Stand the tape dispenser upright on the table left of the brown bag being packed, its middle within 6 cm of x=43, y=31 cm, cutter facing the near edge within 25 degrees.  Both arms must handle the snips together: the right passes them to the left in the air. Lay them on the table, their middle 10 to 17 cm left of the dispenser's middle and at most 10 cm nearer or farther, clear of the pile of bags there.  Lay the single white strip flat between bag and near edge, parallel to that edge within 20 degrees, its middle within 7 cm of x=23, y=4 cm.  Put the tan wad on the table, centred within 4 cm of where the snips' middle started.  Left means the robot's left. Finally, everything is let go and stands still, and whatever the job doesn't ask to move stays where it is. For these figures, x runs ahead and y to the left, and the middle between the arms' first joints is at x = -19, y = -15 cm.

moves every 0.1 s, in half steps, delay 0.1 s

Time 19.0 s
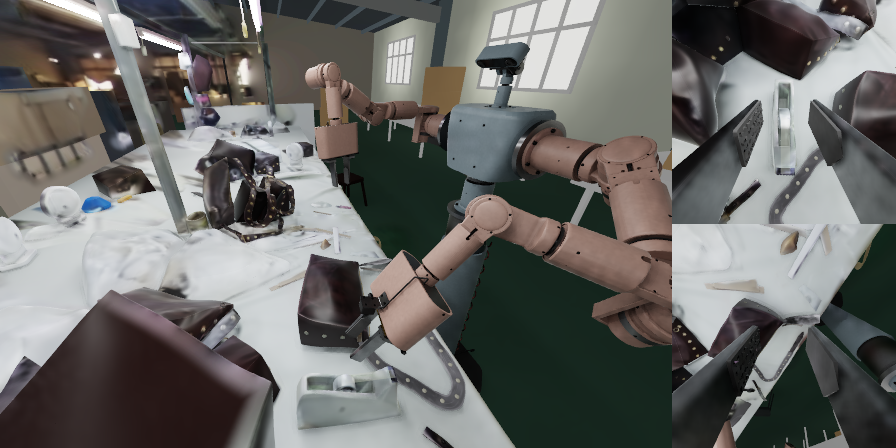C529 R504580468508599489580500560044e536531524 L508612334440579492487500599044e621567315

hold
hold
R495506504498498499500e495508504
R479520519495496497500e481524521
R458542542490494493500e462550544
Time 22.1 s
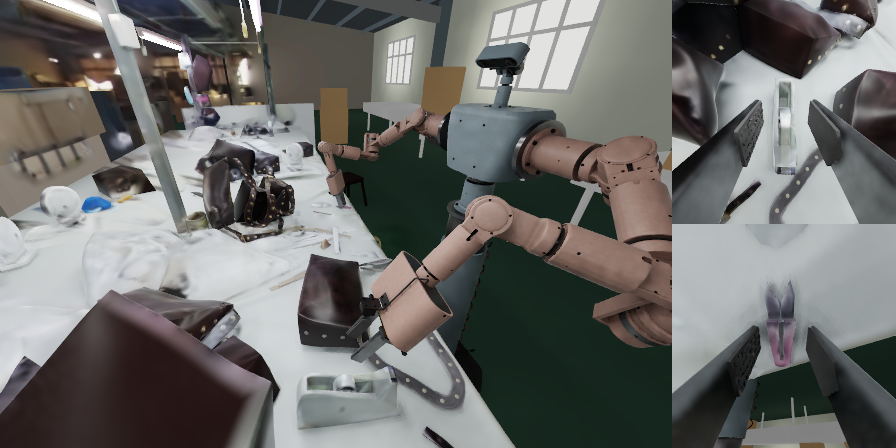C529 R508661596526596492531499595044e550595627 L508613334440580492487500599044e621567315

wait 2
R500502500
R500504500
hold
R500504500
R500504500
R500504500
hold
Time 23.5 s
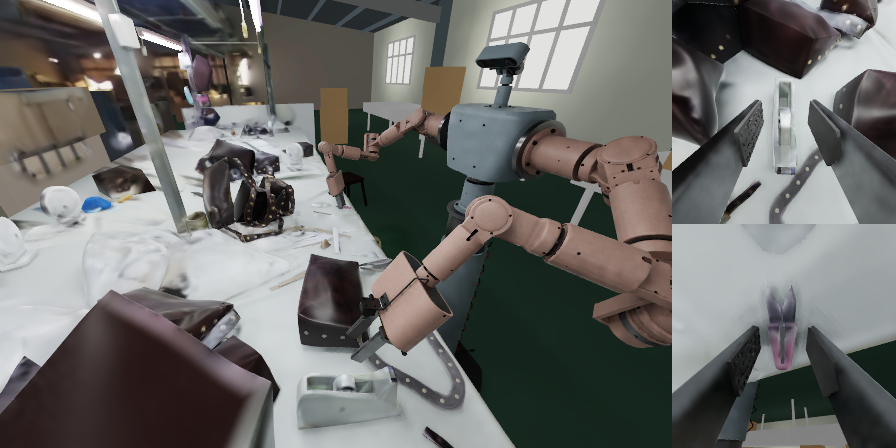C529 R507661596525597492531500595044e550595627 L508613334440580492487500599044e621567315

R500500500
hold
hold
hold
R500500500500500500460
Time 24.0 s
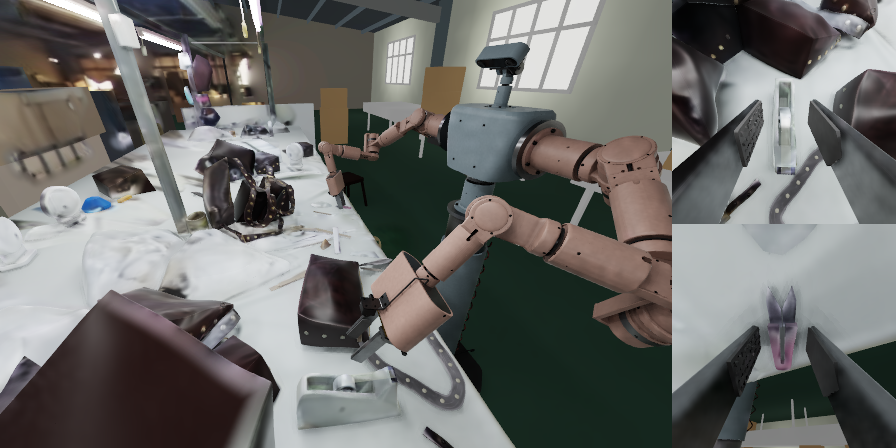C529 R507661596525597492530500595044e550595627 L508613334440580492487500599044e621567315

R500500500500500500460
R500452500500500500477
R498404499500500500477
R496382499499500502477
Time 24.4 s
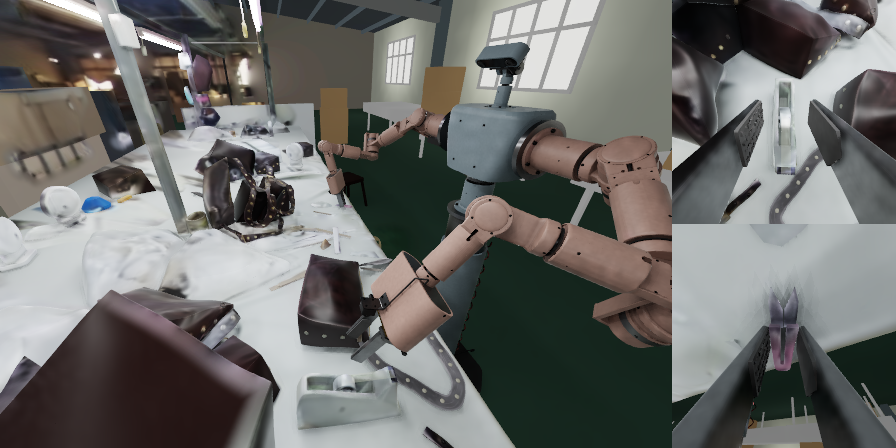C529 R508656596526596492531499595025e549593627 L508613334440580492487500599044e621567315

R494380501
R496428502
R496478499
hold
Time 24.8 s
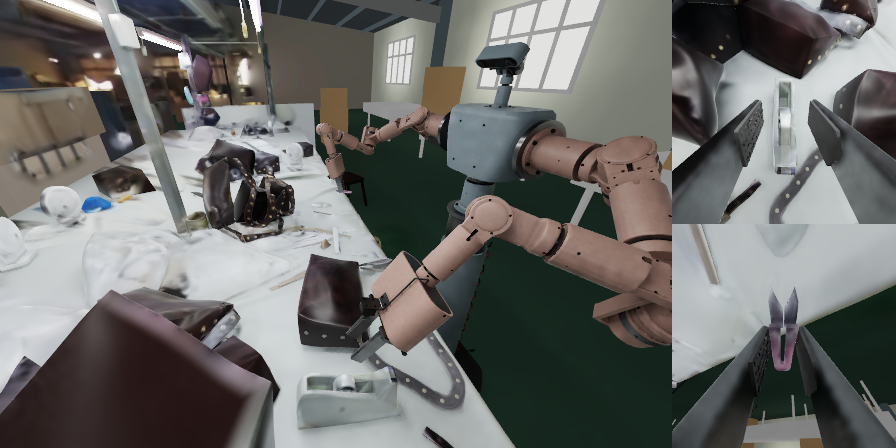C529 R507638596525597492531500595025e544586628 L508613334440580492487500599044e621567315

hold
hold
L494504518500504500500e491504506
L481510572501516498500e466512520
L466514645505532496500e436522543
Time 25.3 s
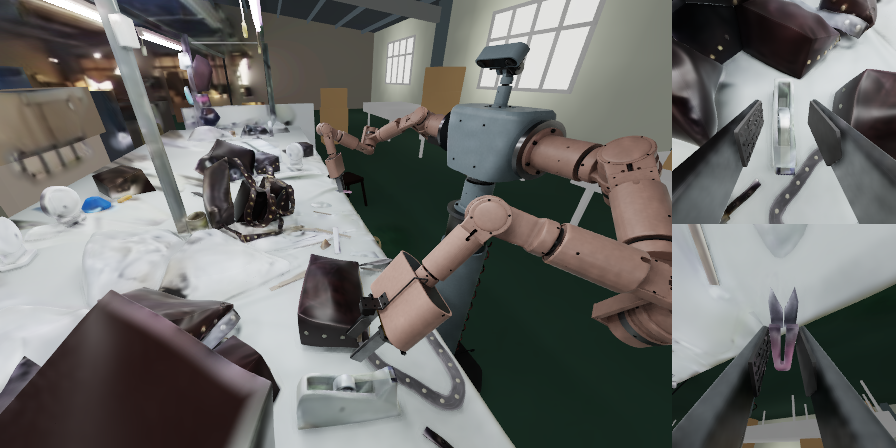C529 R507637596525597492531500595025e544586629 L508613334440579492487500599044e620567315

L459512714506548495500e411528567
L464502761507558497500e396526588
L480490797506566499500e390522606
L502476808504572501500e392512622
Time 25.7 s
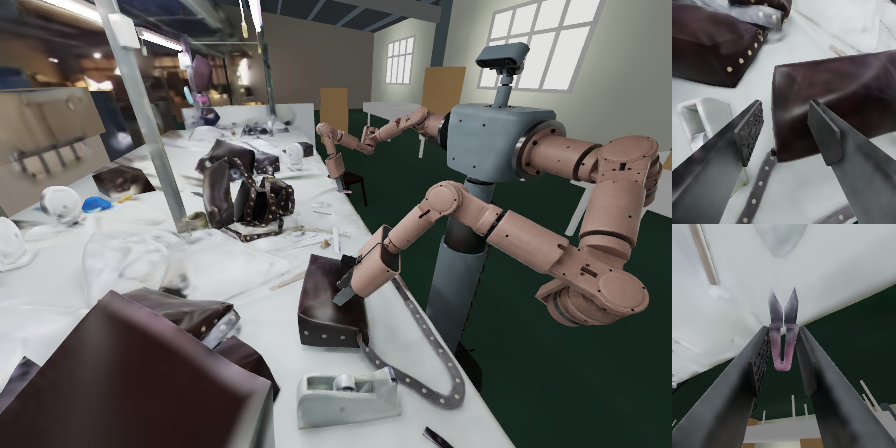C529 R507637596525597492531500595025e544586629 L501616373443581514519497598044e604573327

L526462803504572505500e401502629
L547454776503566507500e417494627
L557454731500558507500e435488616
L553460675498544506500e454484592
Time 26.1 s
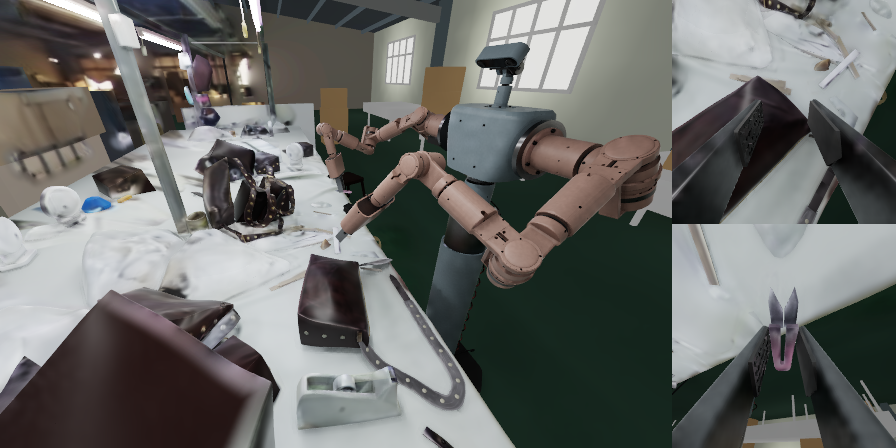C529 R507637596525597492531500595025e544586629 L507609439457579543568497573044e584574354

L536474604499526504500e474488558
L516488543500510503500e491496523
L503498510
hold
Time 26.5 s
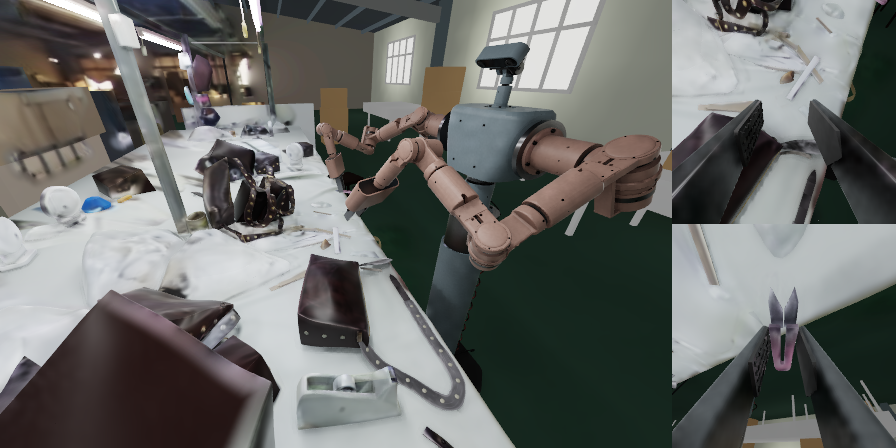C529 R507637596525597492531500595025e544586628 L513605458463579549579499561044e578572365

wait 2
R497502493e496502492
R487506466498508499490e487510476
R475512428494516498490e475518453
R464516391491520499490e465524429
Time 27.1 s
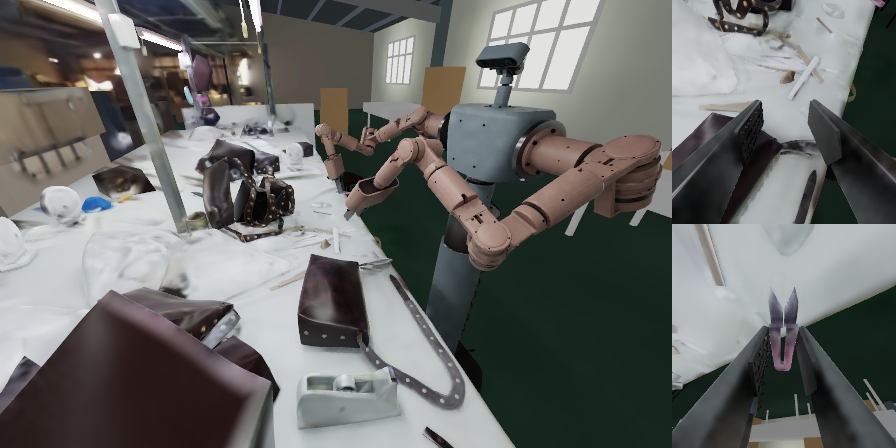C529 R506638594525596491533500594025e543587627 L513605458463579549579499561043e578572365

R456514358490524497490e458526404
R455506328491526496490e452520380
R457494301491528496490e449510361
R467480280492526494490e452496346
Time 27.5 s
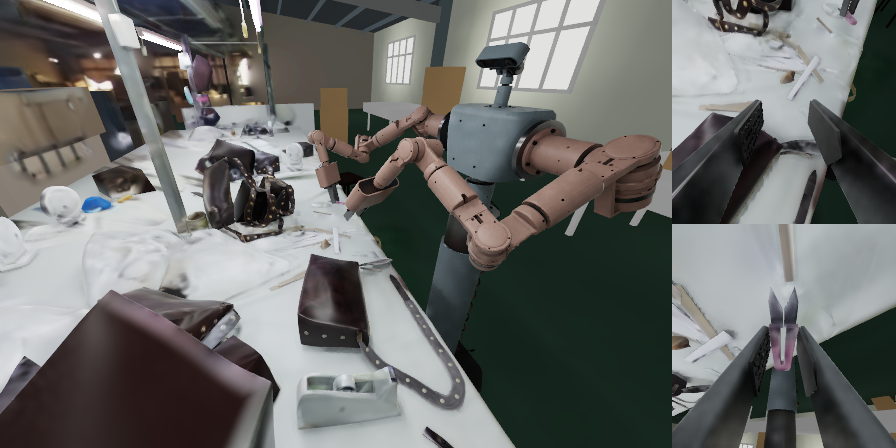C529 R497641562524595480554504584025e534591604 L513605458463579549579499561043e578572365

R481466271495524494490e459480333
R496452267499522494490e469464329
R514440270502518497490e481450330
R529432283504514501490e496438336
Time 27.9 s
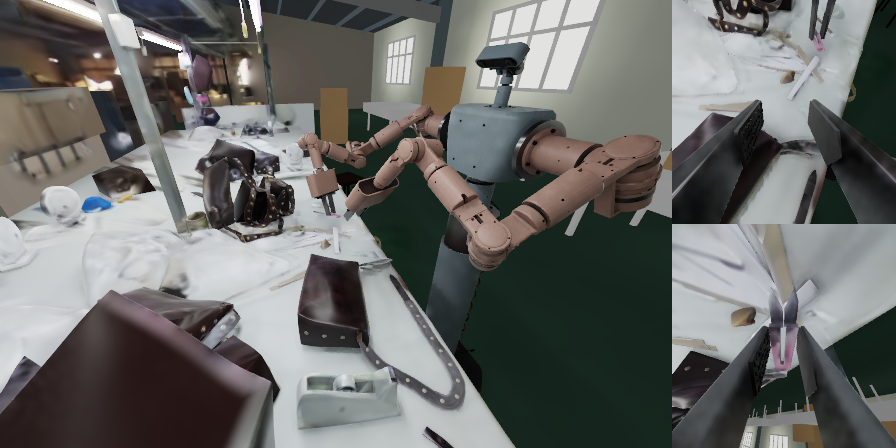C529 R493636523524593474569502572025e527589576 L513605458463579549579499561043e578572365

R542430302508512503490e510434348
R550432325507510505490e520432365
R554438354507508507490e527438386
R549450385507508507490e528448409
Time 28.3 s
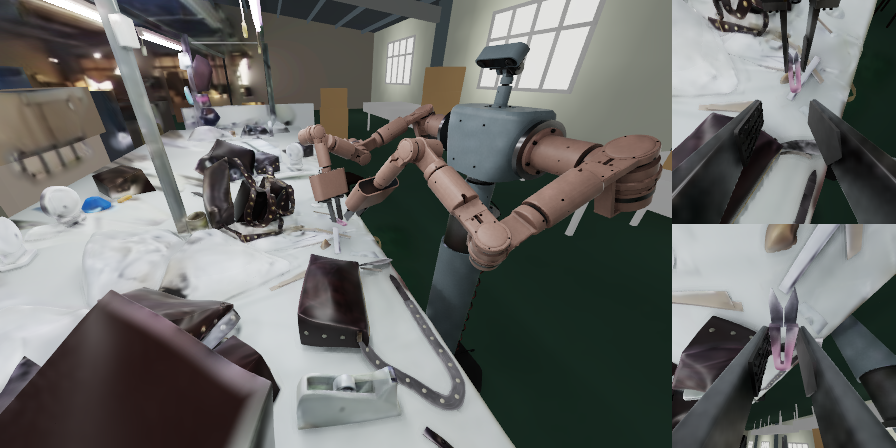C529 R502621479520595477578499563025e529575543 L513605458463579549579499561043e578572365

R541462418505504506490e525458434
R526476452e516474460
R512490479e507490483
R501498496
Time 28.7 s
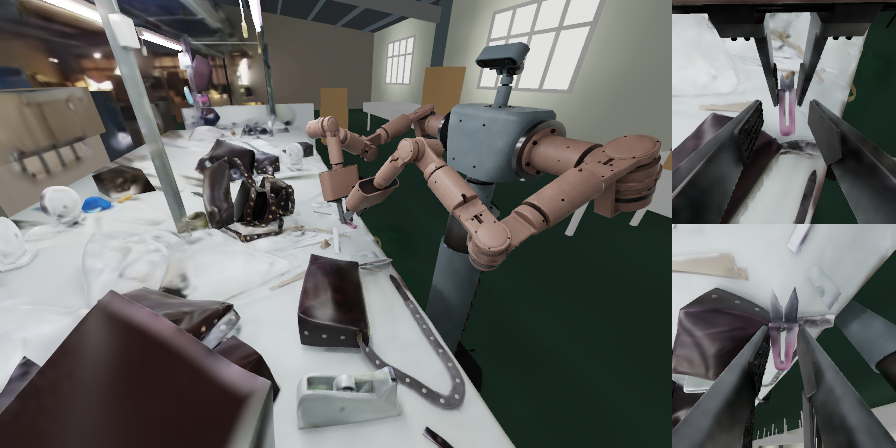C529 R509615464516597479579500561025e533567531 L513605458463579549579499561043e578572365

hold
hold
hold
R497474500
R496450502
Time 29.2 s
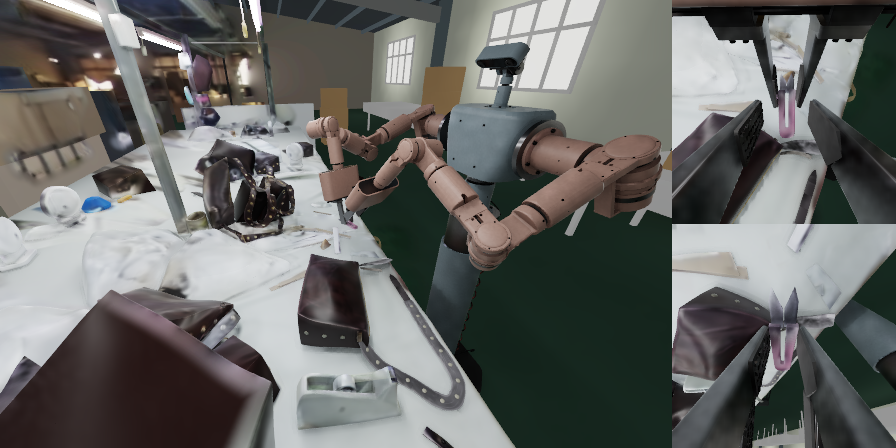C529 R509614464516597479579500561025e533566530 L513605458463579549579499561043e578572365

R494438501
R494440501
R494464501
R497486500
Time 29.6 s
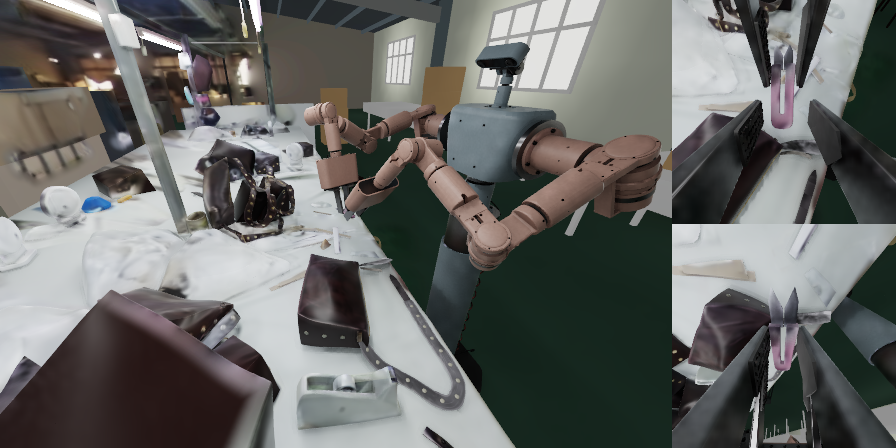C529 R507604465515597480580500560025e532559530 L513605458463579549579499561043e578572365

hold
hold
hold
L500500500500500500460
L500500500500500500460
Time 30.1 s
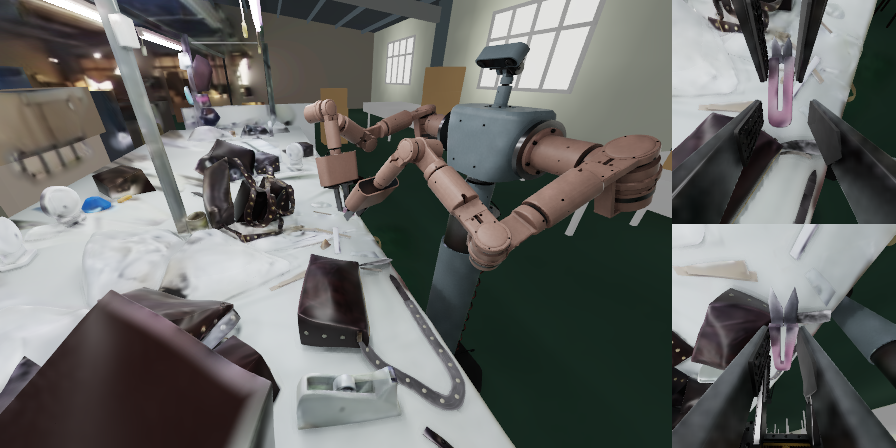C529 R507603465515597480580501560025e532558529 L512605458463579549579499561032e578572365

L500500500500500500479
L500500500500500500479
L500500500500500500479
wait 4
R501500498500502500518
R500500500500502500518
R500500500500500500510
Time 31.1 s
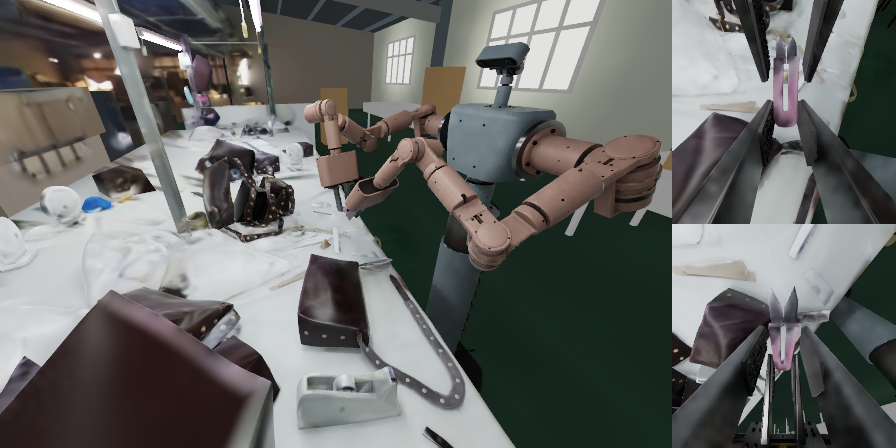C529 R507602465515597480580500560037e532558529 L512605458462579549579500561021e578572365

hold
hold
hold
R493458510500500500522
R486414520500500500522
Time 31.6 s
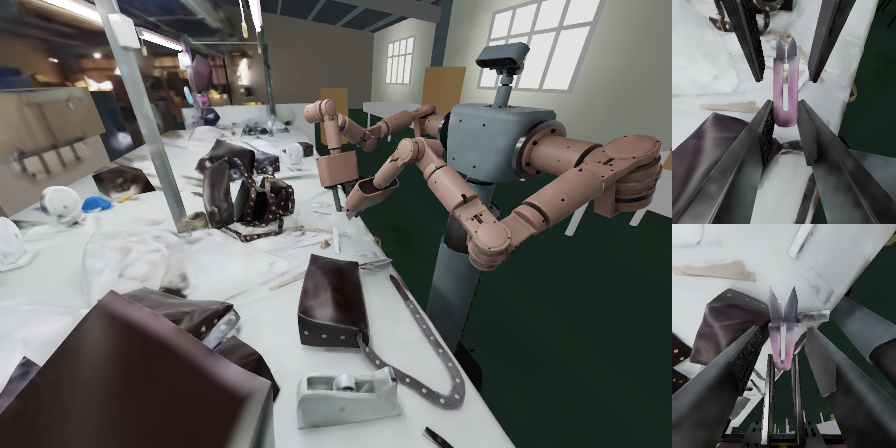C529 R507602466515597480580500559049e532557529 L512605458462579549579500561021e578572365

R489434512499500502508
R496478502
hold
hold
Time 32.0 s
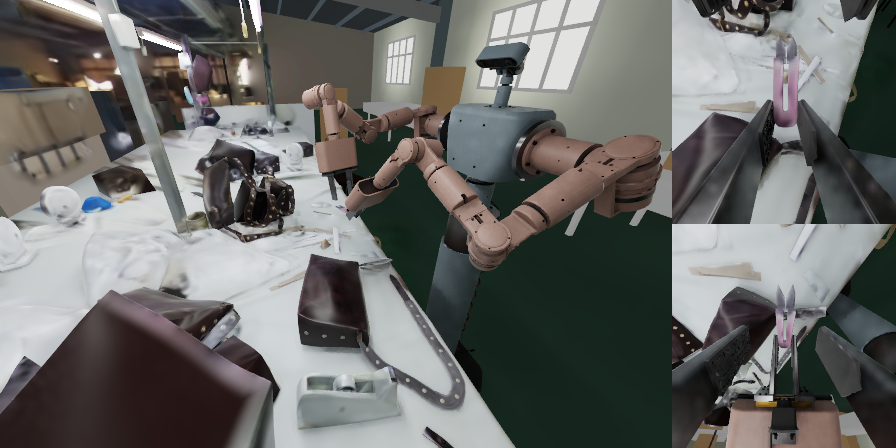C529 R506591466515597479580501560064e531549529 L512605458462579549579500561021e578572364

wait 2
L498502489498498499490e502498494
L490512459500492497490e509500474
L480522417501482496490e522502445
L474532371500472493490e537502421
L474538332500464490490e551500401
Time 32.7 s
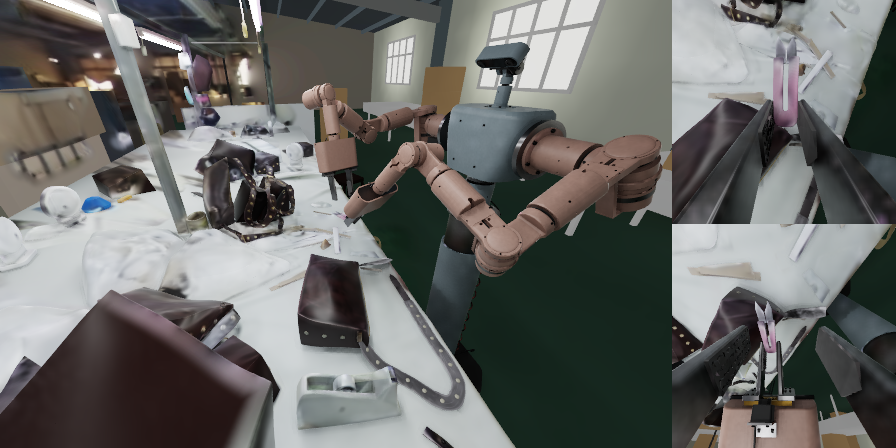C529 R506591466515597479580501560064e531549529 L510607449461580546575499566021e580572360

L479538301500458490490e568494387
L490536275499454492490e584486378
L506530257497450493490e601478375
L523522249497448493490e614468380
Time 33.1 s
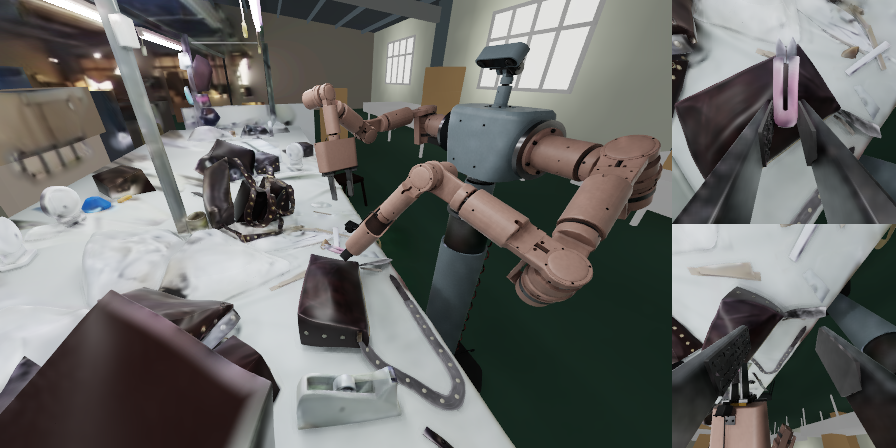C529 R506591466515597479580501560064e531549529 L506614411454582534554495584021e593570338

L539512248496448495490e622456390
L555500252495448497490e629448405
L569488267494450498490e630442420
L579478289493454500490e626438437
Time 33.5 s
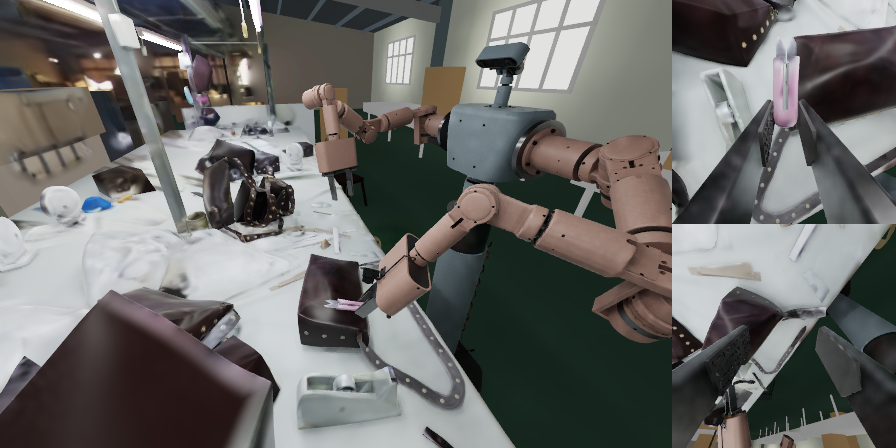C529 R506591466515597479580501560064e531549529 L515616355447584512514495599021e620561314

L581472313493460500490e617438453
L578470342493464500490e601440468
L567470374494470501490e583448480
L552474409494480501490e562462488
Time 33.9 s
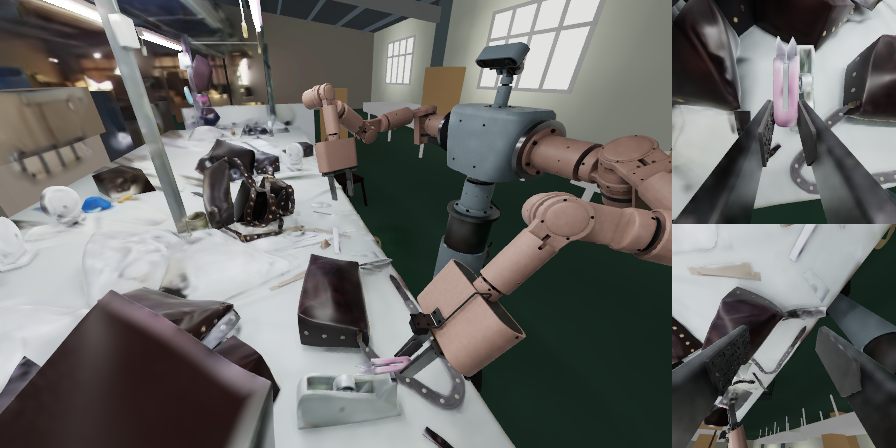C529 R506591466515597479580501560064e531549529 L529611323446584495489499599021e640550305

L533484447497488500490e536476494
L514494480e514490498
L503500495
hold
